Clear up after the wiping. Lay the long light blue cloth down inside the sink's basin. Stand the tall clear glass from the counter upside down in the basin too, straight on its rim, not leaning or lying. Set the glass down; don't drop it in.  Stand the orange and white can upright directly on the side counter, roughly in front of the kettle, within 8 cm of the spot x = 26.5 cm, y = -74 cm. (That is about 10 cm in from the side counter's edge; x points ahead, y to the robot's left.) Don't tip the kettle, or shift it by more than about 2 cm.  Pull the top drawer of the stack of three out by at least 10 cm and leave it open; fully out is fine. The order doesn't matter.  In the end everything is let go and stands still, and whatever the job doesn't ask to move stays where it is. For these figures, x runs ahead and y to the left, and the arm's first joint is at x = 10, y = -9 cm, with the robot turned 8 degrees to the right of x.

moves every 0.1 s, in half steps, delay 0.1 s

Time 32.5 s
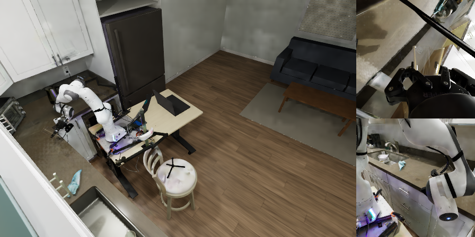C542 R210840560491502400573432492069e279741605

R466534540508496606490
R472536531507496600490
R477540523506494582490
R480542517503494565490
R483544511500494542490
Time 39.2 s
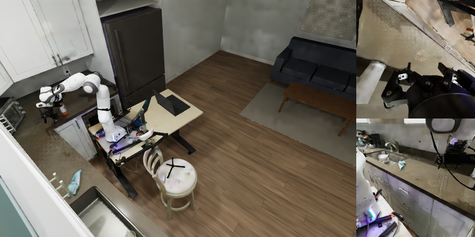C542 R204822579496589455600500491087e321725607

hold
hold
hold
hold
hold
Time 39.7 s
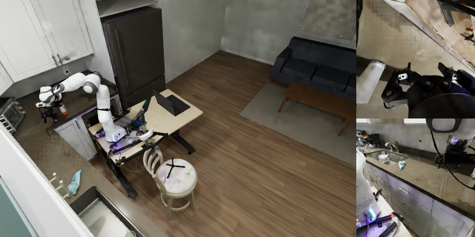C542 R204821579496589455600500491087e320725607

hold
R500516500
R499530499
R499558493
R496582487
R493594479
R491596469
R491582469497502506500
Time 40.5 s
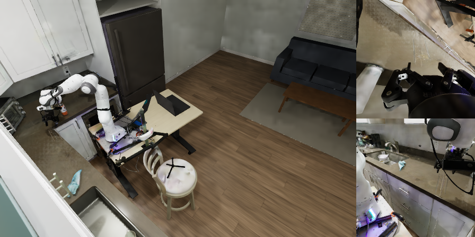C542 R204831577499590456600497492087e316725605

R491568472497502506500
R493550479497500508500
R494538483497500508500
R496524490497500508494
R497514494499502507494
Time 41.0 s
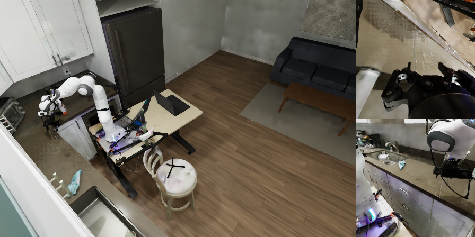C542 R204842573499590456600497492087e310726603

R497508494499502507500
R499506496499502507500
R499506496499502507500
R499506496499502507500
R500506497499500507500
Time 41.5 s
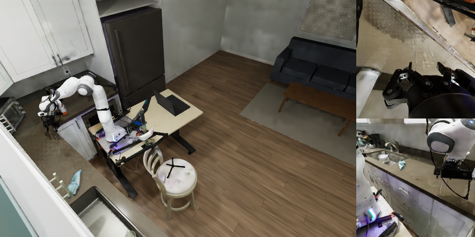C542 R203842573498590456600498491081e309727602

R503504500
hold
R503496503
R501494501499500501460
R501494501499500499460
